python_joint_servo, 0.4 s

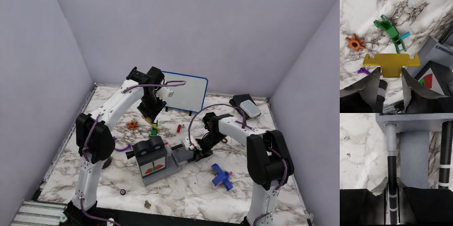R joints 20 116 80 -61 -41 -101, 293 -106 41, -33 57 -75, 87 49 -2, 15. L joints -24 126 128 -76 5 12, 411 122 162, 22 -17 -96, -60 -80 0, 37. Camera -77 5 810, 63 4 -78, 9 -100 3
right.servo_j([0.353, 2.028, 1.390, -1.064, -0.713, -1.763])
right.gripper.move(0.015)
left.servo_j([-0.417, 2.198, 2.228, -1.324, 0.088, 0.213])
left.gripper.move(0.037)

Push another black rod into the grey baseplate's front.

right.servo_j([0.337, 2.003, 1.417, -1.108, -0.690, -1.772])
right.gripper.move(0.000)
left.gripper.move(0.020)
